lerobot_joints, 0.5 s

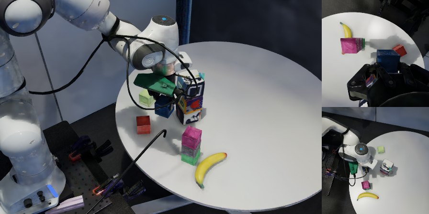R joints -10 0 6 -142 -2 143 -27, 471 -36 205, 0 -2 -100, -43 90 -2, 48. Camera -54 -715 1064, 42 56 -71, 80 -60 0
{"j1.pos": -9.8, "j2.pos": 0.0, "j3.pos": 5.7, "j4.pos": -142.3, "j5.pos": -1.9, "j6.pos": 143.2, "j7.pos": -27.1, "grip.pos": 55}

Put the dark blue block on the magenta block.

{"j1.pos": -13.9, "j2.pos": 1.8, "j3.pos": 1.1, "j4.pos": -137.1, "j5.pos": 0.4, "j6.pos": 139.6, "j7.pos": -38.3, "grip.pos": 9}
